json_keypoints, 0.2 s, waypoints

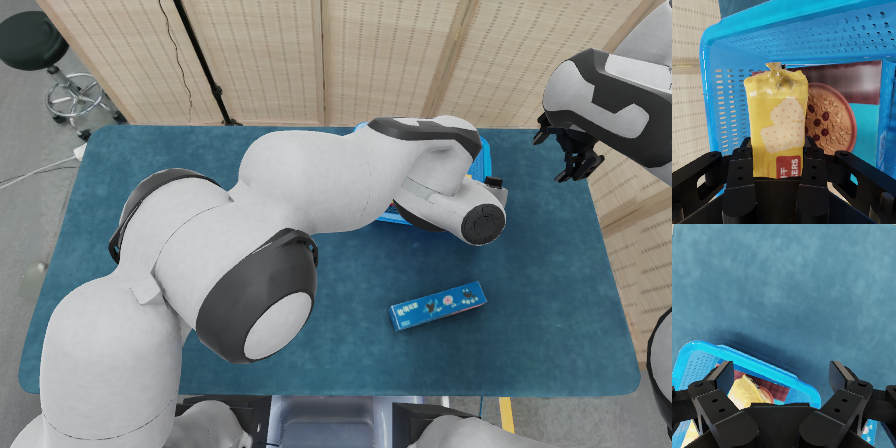R 566 -416 239, 0 0 -100, -94 -33 0, 85. L 576 -234 112, 66 -5 -75, -74 7 -66, 33. Camera 135 -1 866, 39 2 -92, 6 -100 1
{"right": {"points": [566.0, -416.4, 359.0, 615.6, -398.6, 239.2, 516.8, -433.1, 238.8]}, "left": {"points": [496.9, -227.9, 202.2, 556.6, -232.3, 94.8, 596.1, -235.8, 130.0]}}

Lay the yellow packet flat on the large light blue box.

{"right": {"points": [566.1, -416.4, 359.0, 615.6, -398.6, 239.1, 516.9, -433.1, 238.8]}, "left": {"points": [494.0, -230.9, 202.8, 543.0, -236.2, 86.3, 602.7, -242.1, 139.1]}}
